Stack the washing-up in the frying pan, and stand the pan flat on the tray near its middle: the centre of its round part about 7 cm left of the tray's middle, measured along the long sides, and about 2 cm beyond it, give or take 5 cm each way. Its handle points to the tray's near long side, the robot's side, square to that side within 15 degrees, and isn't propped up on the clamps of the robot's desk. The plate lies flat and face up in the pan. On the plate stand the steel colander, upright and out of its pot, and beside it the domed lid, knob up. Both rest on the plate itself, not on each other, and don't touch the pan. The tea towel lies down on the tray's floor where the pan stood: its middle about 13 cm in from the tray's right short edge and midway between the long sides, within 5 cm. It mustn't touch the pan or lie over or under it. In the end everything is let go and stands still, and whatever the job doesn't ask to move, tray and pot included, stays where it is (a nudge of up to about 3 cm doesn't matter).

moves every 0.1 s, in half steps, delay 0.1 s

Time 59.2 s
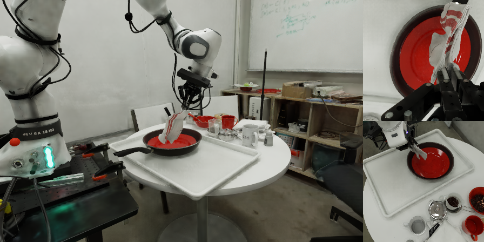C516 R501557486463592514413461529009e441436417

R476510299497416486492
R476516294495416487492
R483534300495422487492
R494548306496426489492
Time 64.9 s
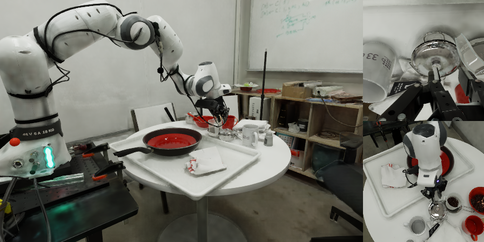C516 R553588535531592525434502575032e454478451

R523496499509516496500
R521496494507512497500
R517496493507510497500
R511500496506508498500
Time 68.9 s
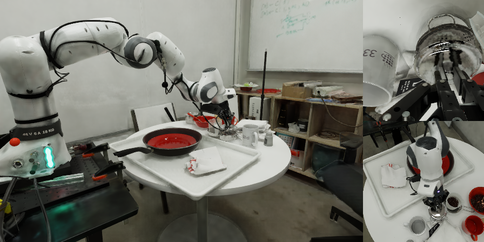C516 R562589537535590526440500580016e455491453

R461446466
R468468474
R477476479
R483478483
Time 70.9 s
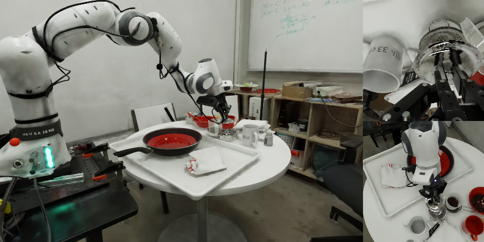C516 R557582532534590527440499580016e453475451

R503506501
R501508502
R501506502
hold
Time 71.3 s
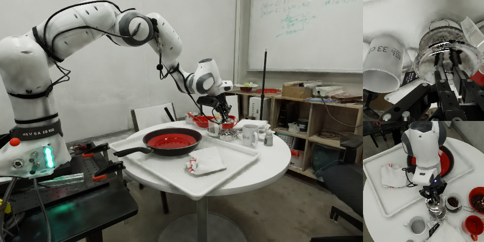C516 R557582532534590527440499580016e453476451

hold
R480502497499504498490
R457502495500506500490
R406508490497514499490
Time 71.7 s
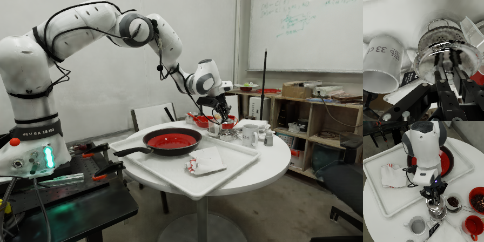C516 R557583533535590527440499580016e453476452

R360510483497518499490
R318506471497524499490
R293498462498528501490
R284490448498530501490
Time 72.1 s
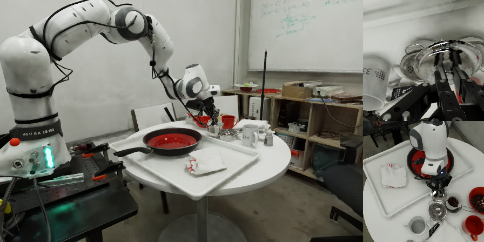C516 R537589537538590523448500585016e442469460

R284486437499532503490
R290492431501532504490
R299498427505532507490
R316512422510526509490
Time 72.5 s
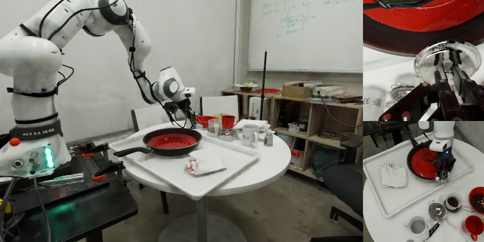C516 R511591536540590518457501590016e425460470

R335522419513520510490
R354532414516516513490
R370540412516512513490
R401538423515508511490
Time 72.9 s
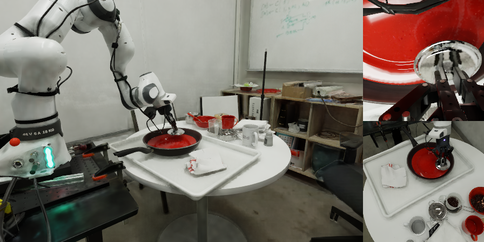C516 R483599530537591521465493593016e413456474

R427534436513506510490
R460526453509506505490
R483522464505506502490
R497512471504506500490
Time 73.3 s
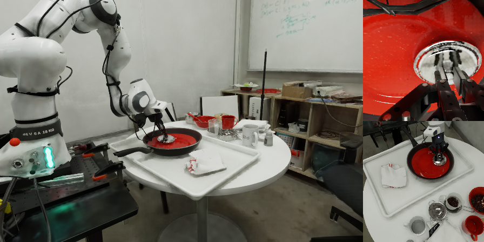C516 R474604525533591524465489593016e413457474

R499504477504506500490
R500498478503506501490
R499498477503506501490
R499498477503506501517
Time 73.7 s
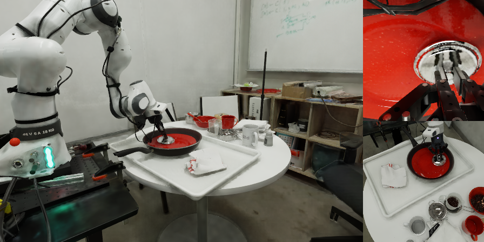C516 R474605525533591524466488593016e414458474

R499498477503506501517
R498498479500504500517
R498496484500502500508
R499494492
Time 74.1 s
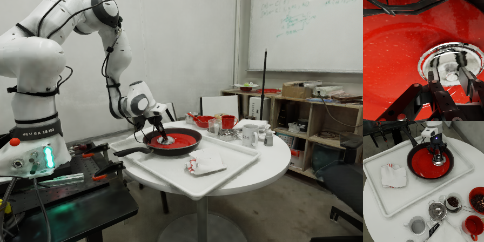C516 R474606522534591524469487594033e415458474

R499492496
R500492500
R500492500
R500492500
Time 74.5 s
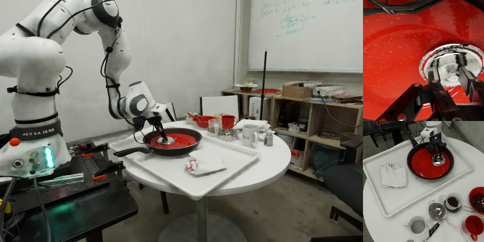C516 R474606522534591524468487594032e415458474

R500492500
R500494500
R499498498
hold
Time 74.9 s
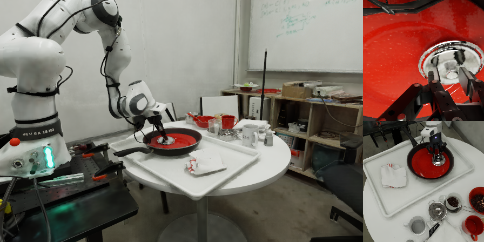C516 R474605522534591525468486594032e415457474

hold
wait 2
R501484502
R501466502
R520428503498496501500
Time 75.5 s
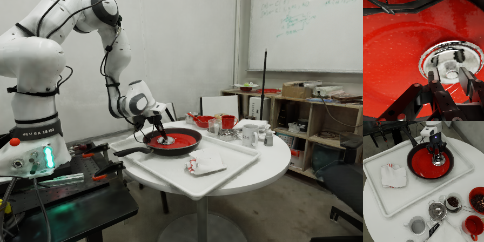C516 R474604522534591525468486594032e415455472

R537398500496492500500
R587402498492482501500
R629420494488474503500
R662448491486468503507
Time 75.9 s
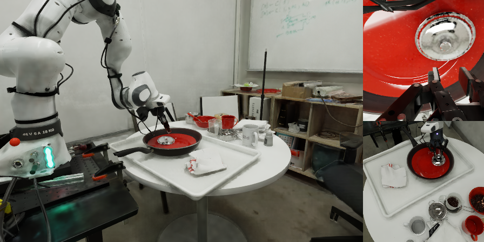C516 R482591523532591525462488592032e420449464

R685472495486464501507
R693492503487462501509
R689508515487460501500
R688528524487460501505
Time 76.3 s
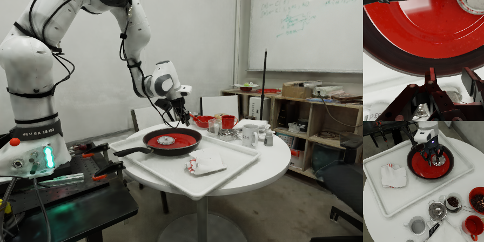C516 R506584520527593524448493585042e434447451

R688544529487462501500
R684556530490464502505
R682562531490464502500e603664483
R651560528492472501500
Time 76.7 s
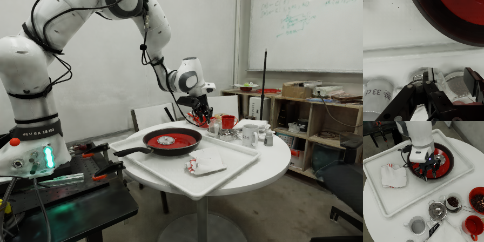C516 R534584520521595523431498572049e450458442

R622556525493480498500
R577552521495488498500
R542546520497494499500
R522540517
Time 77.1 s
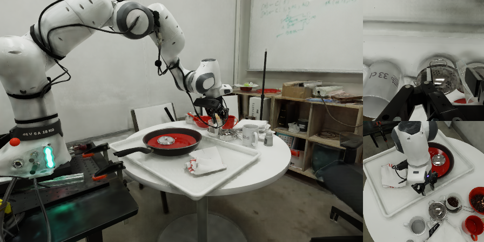C516 R547587521519595523425499566049e457469441

R513534512
R511530506
R512530502
R510526503
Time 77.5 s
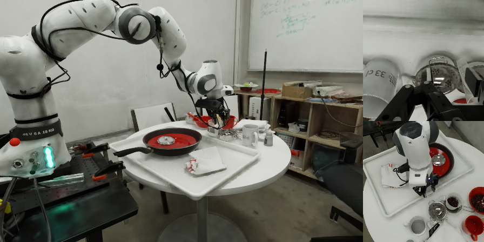C516 R548589523518596523424499565049e458473441

R508520503
R506510504
R501500504
R499494503
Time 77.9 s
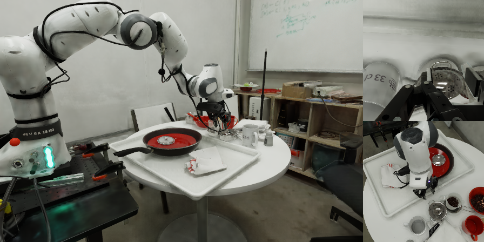C516 R549592523518596523424499565049e459476442

R496492501
R496494500
R497496497
R498498494
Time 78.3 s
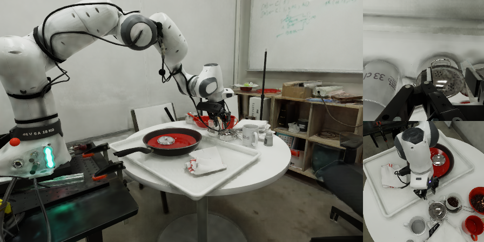C516 R549592524519596523425499566049e459477442

R498498494
R498496494
R498496494
R498496494
R504518499
R509540505497498499500
R516570513
R525594525499496498500
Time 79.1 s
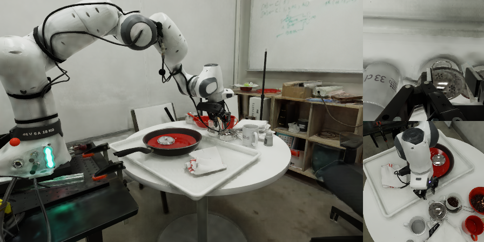C516 R549593523518596522425500566049e459478442

R526590528
R528578528
R526552522503496497500
R524530516503496497500
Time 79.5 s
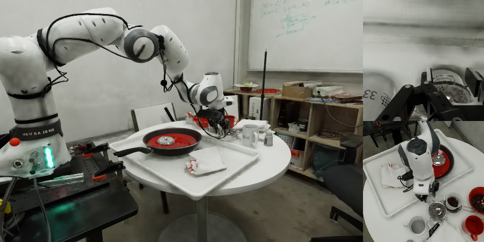C516 R550604525518596521425500566049e459487445

R520516512503496497500
R516510509503496497500
R512510508501494497500
R509512507
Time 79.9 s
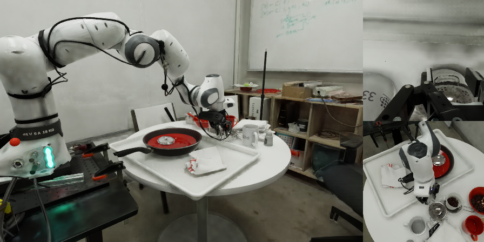C516 R552605526519596521424500565049e459491446

R505510507502498499460
R502506506503498501460
R501502504503500501460
R499498503503500501464
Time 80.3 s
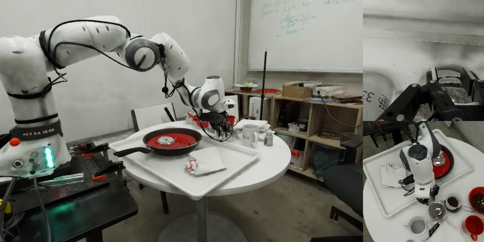C516 R553606527519596521423501564036e459493446

R496498501503500501464
R496498501503500501464
R496480500
R497464497
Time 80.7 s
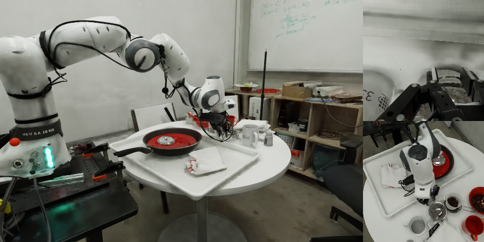C516 R553606527519596522423501564036e459494446

R498436494
R496412489
R477390470
R459378452
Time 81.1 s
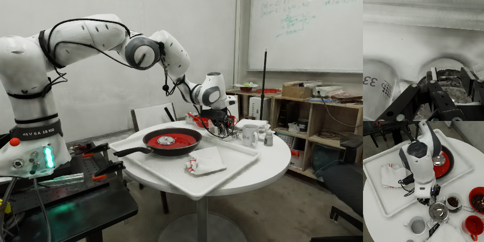C516 R555599528521595524423501564036e459488445

R449392443496500506490
R446408440496502506490
R450442449496502506490
R454468460498502505490
